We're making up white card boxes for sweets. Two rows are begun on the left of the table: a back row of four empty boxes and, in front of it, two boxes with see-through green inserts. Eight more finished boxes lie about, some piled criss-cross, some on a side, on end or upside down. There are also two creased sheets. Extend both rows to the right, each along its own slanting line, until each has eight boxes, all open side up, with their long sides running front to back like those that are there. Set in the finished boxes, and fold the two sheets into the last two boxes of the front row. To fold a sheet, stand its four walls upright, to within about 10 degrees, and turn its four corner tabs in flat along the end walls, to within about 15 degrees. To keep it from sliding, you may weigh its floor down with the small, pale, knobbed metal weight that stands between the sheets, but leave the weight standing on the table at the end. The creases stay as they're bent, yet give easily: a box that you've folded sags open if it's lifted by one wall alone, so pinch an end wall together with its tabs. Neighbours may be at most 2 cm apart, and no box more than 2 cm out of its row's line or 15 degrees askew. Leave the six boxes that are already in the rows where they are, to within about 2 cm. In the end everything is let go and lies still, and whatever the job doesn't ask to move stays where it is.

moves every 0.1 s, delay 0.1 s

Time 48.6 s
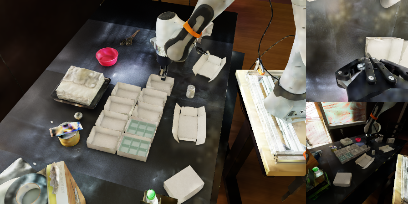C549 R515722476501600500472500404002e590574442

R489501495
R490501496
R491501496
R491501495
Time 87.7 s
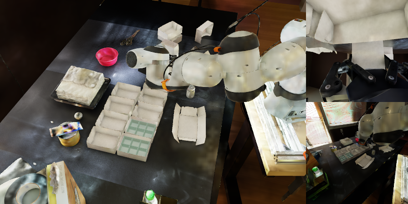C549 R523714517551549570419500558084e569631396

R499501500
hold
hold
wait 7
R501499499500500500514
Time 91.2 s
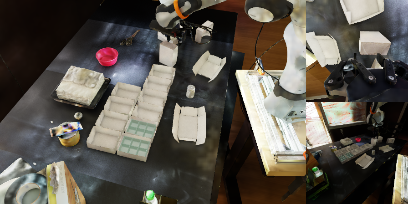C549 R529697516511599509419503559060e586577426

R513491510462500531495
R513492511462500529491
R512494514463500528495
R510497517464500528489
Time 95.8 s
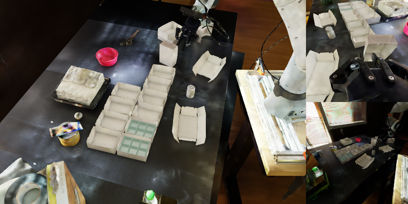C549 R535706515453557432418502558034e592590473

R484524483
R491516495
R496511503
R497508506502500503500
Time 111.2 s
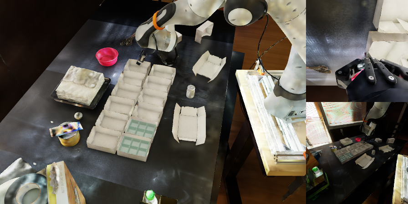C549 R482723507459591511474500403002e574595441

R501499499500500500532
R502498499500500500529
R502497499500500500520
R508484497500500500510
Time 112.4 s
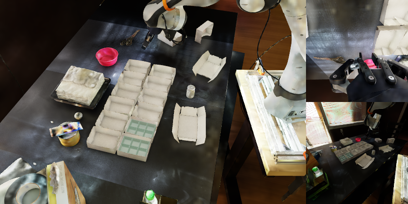C549 R493703520463592511467498406034e582582441

R549504576490515485500
R544506579491516485500e491528541
R541507581492516485500e489536546
R541509582492516484500
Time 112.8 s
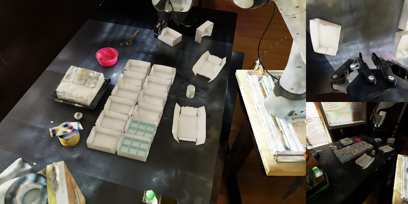C549 R510701542476597506453494412034e583585450

R541509583493516483500
R540509582494516483500
R538510579495515483500
R529510563497512485500
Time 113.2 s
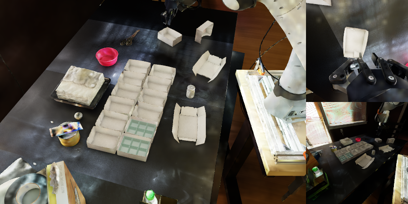C549 R523701566487599502439493421034e582594464

R521511547498509487500
R511510526499506489500
R504508512499504491500
R502506504499503492500
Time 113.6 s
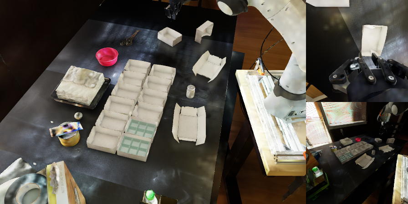C549 R529702580494600500432496426034e584605475

R503504501499502493500
R505504500499502494500
R508503501499502494500
R507503501499502495500
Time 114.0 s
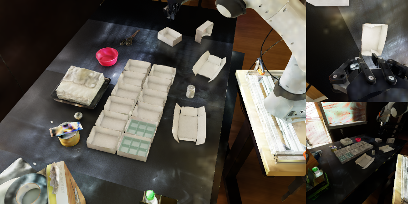C549 R529703580496600500432497427034e583607476

R504503501500501497500
R502502501
hold
hold
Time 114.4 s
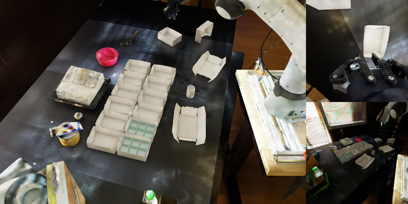C549 R530704581500600500431500428034e583609477

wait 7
R504500494
R508502490
R512515485
R515528481
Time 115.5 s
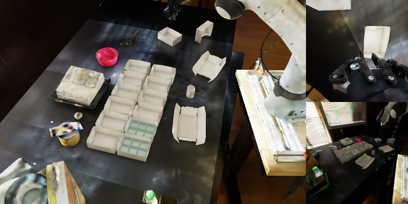C549 R531705580501600499430500428034e583609476

R512544485
R507554488
R502549493
R500542498
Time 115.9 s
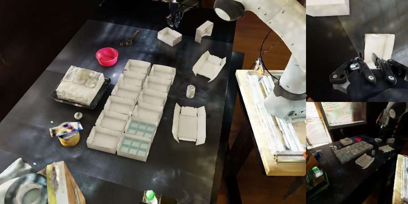C549 R534716576502600498430500428034e581610474

R498526501502499503500
R497514503501499503500
R496505504501499503466
R496502504501499504466
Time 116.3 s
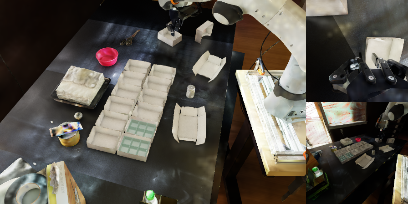C549 R535724575503600499430501428032e580613474

R496502504501499504470
R496502504501499504479
R497500503501500503489
R498498502
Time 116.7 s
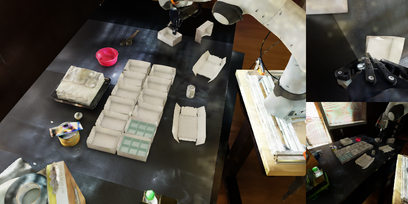C549 R535723576501600499430500428003e580613475

R498482500
R498466499
R494452493500498501498
R491444486499496500498
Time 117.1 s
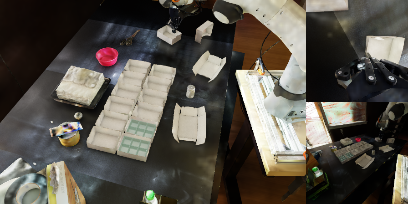C549 R533720577499600501430500428002e580611474

R481456468498492498498
R472471453498488497498
R459487436498483496498
R451497426499480496498e489481465
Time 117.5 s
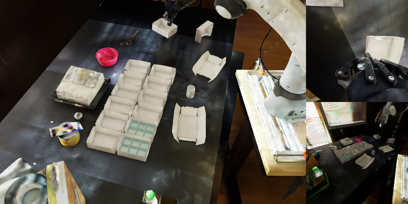C549 R524707572497600501436499423002e580605470

R445500420499478496498e489484465
R443499421499477497498
R446497429500478498498
R450496437501479498498
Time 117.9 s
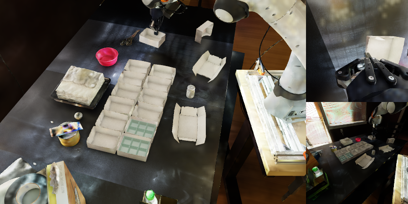C549 R504708549499600499455499411002e576603461

R462496453501483499498
R470497466501487499498
R485507483501492499498
R495517495501495498498
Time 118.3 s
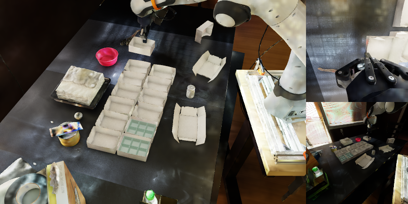C549 R491707532498600498471498404002e573603454

R501532502502497498498
R502544504502498498498
R501543500
R500537495
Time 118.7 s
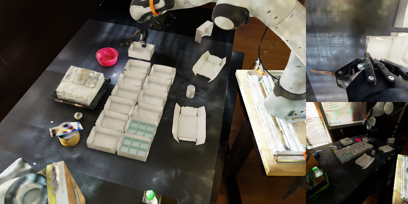C549 R490715531499600498473498404002e572606454

R498524492
R498514492
R498507494
R500503496
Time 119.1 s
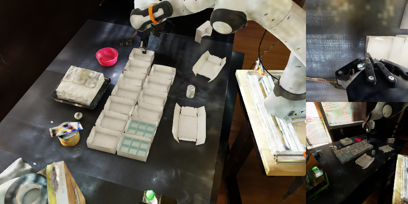C549 R490722529500600499474499403002e571609454

R501503498
R502503498
R502503498
R502503498
R502503498
R502502499
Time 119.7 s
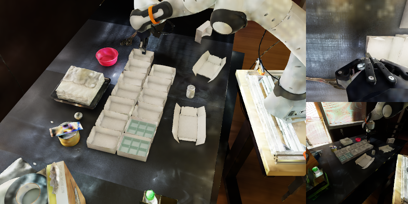C549 R490723528500600499474499403002e570609454

hold
hold
hold
hold
hold
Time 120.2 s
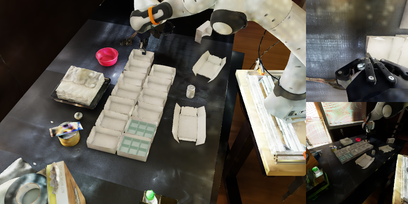C549 R490723528500600499474499403002e570609453

hold
hold
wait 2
R500500500500501500532
R500499500500501500532
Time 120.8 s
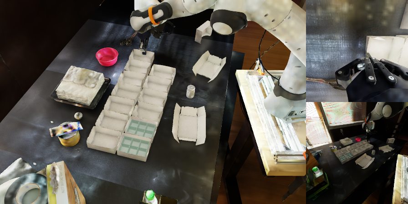C549 R490723528500600500474500403004e570609453

R500498500500501500529
R499496500500500500520
R498479500500500500510
R498463499
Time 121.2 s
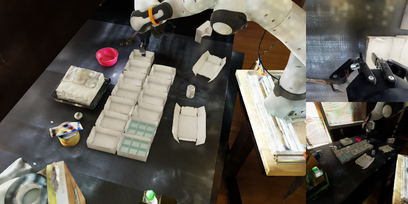C549 R491723528500600500474500404034e570609453

R505440502500504500500
R513422502498508500500
R538421512497520499509
R559427520497531499509
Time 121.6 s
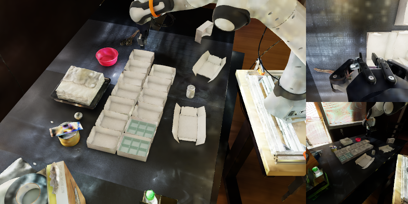C549 R490709532498600502468502405036e572603451

R578450528497541498511
R588471530496547498500
R590488529496550499508
R587496528496551500500e524471505
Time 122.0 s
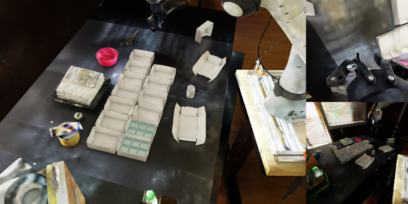C549 R511694544500600503432502426048e579590451

R583498529497552501508e521476508
R579497532498552502505
R577496535499552502508
R576495537500552503500
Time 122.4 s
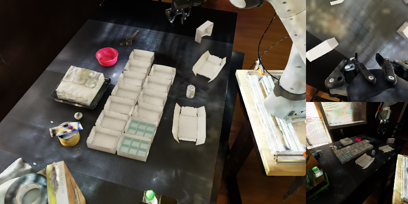C549 R539694555502600501404502472057e584585453

R574495539500552503507
R573495540500552503500
R570496540500550502505
R568497540500548501500
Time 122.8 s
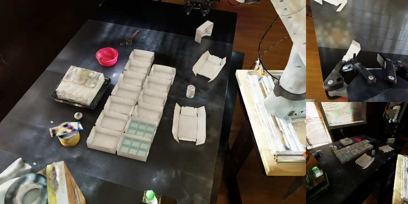C549 R564693567501600501404501527065e587584458

R552499532499538501500e509506524
R536501523499528500500e506507520
R515501512498516500500
R500500506498508500500
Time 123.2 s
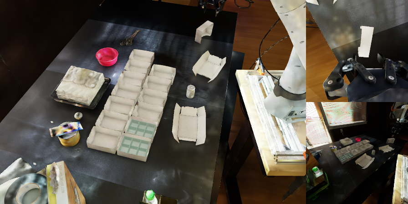C549 R583693577500600502422499562066e590584464

R492499503498503500500
R490499502
R490499502
R490498502
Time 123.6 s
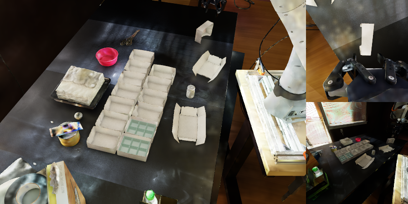C549 R584693577501600502425499566066e590584464

R492499503
R495499503
R498500503
R501501502
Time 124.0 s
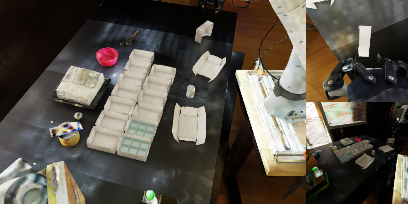C549 R582693578501600500425500566066e590585465

hold
hold
hold
hold
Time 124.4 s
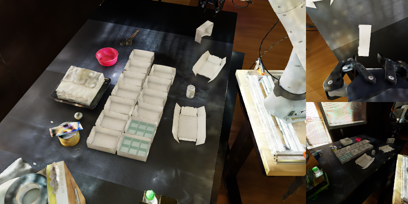C549 R582693578500600500425500566066e590586466

R499499498
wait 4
R496500495
R493500490
R488513485
R486525481
R491542484
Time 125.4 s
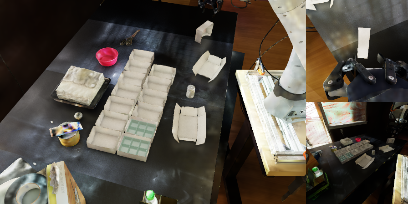C549 R579694576500600499424501565066e589586465

R497554491
R503553499503501500500
R507548504503501499500
R508532507503500499500
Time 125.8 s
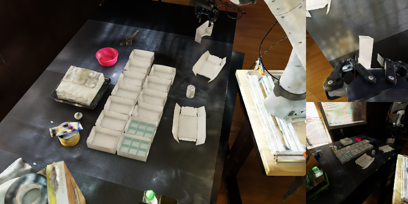C549 R576707571500600497424502565066e586589465

R507517508503500500500
R504506508503499501460
R502502508503499501460
R502501508503499501460
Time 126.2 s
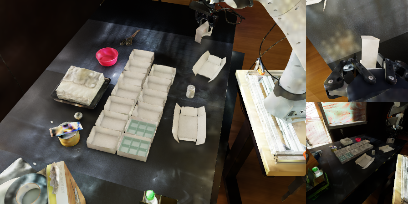C549 R577713571501600497425503566058e585593466

R502501508503499501460
R502494506503500501460
R502487504502500501460
R500473500501499500460
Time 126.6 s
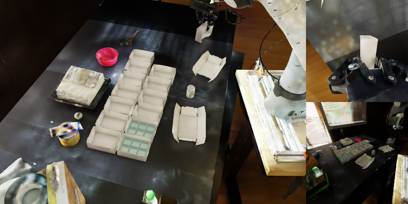C549 R577712573501600500425501566042e585592466

R498460498500498500460
R488461489500489500490
R478468478498481500490e510474482
R461481463497467499490
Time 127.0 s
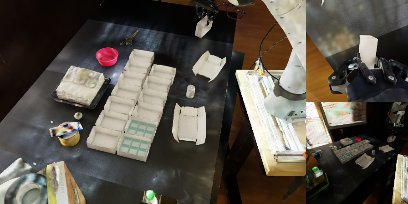C549 R575704575499600503421498561042e586589465

R449491452497456498490
R437496443497445498490
R431498439498439498490
R429498440499436499490
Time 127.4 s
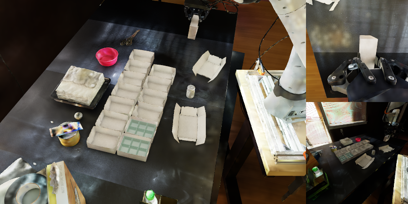C549 R558701564499600501402499521042e586585459

R429497442500434499490
R437496449500439499490
R443495456501443499490e504492492
R458496468501456499490e503495496
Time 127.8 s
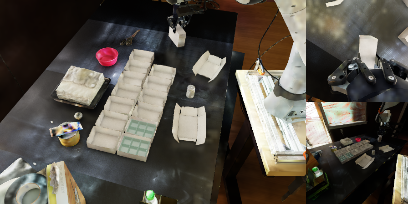C549 R534702547499600499410499457042e585583453

R470496478501466499490
R487501489501480499490
R498506497500489498490
R504518501500495498490
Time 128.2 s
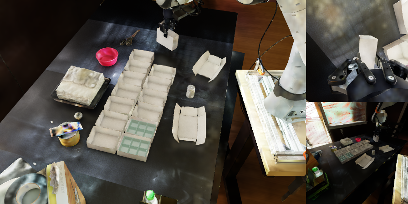C549 R523701540498600500429498430042e585583452

R506528502500497498490
R505531503501498498490
R504531502
R503525501
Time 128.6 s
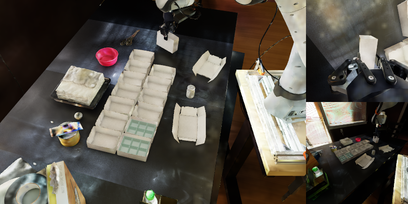C549 R524707540499600499431498427042e584584454

R502518501
R501512501
R501507501
R501505501
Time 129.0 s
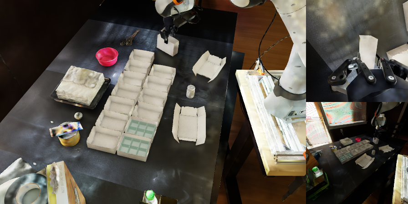C549 R524711540499600500432499427042e583587454

R501505501
R501505501
R501505501
R501505501
R501504501
R500503501
hold
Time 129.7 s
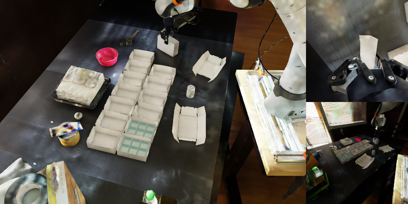C549 R524712540500600500432500427042e582587454

hold
hold
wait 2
R500499500500500500521
R500499500500500500521
